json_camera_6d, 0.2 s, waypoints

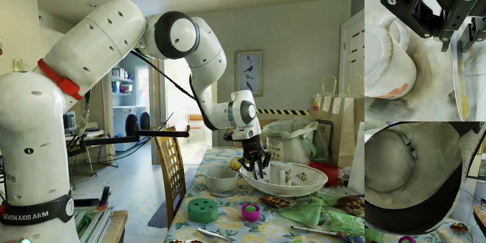R 303 218 906, 22 97 8, -97 23 -6, 18. Camera 375, -3 -100 -9
{"arm": {"position": [0.303, 0.218, 0.906], "rotation": [0.074, 0.067, -0.995, -0.973, 0.225, -0.057], "gripper": 0.018}}

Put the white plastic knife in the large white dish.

{"arm": {"position": [0.320, 0.242, 0.919], "rotation": [0.068, 0.083, -0.994, -0.972, 0.231, -0.048], "gripper": 0.000}}
